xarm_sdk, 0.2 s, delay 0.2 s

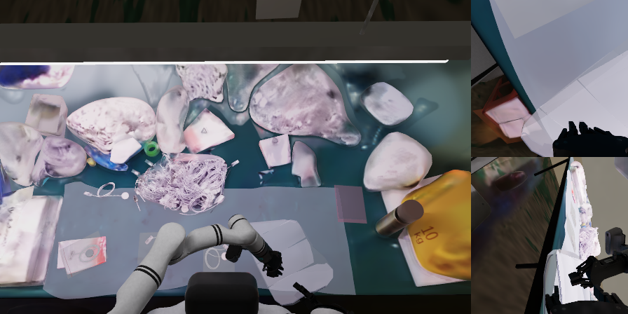R 116 -254 58, 64 66 -39, 37 19 91, 64. L 188 -196 36, -25 -43 -87, 93 -36 -9, 13. Camera 24 -42 1283, 44 0 -90, -1 -100 0
right.set_servo_cartesian([115.5, -253.7, 58.2, 113.3, -6.8, 132.5])
right.set_gripper_position(845)
left.set_servo_cartesian([187.9, -196.3, 36.1, -174.1, 29.5, 71.8])
left.set_gripper_position(167)

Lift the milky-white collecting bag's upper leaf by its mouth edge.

right.set_servo_cartesian([116.1, -252.7, 56.9, 115.3, -7.4, 132.0])
right.set_gripper_position(126)
left.set_servo_cartesian([188.1, -196.4, 36.1, -174.1, 29.5, 71.8])
left.set_gripper_position(171)
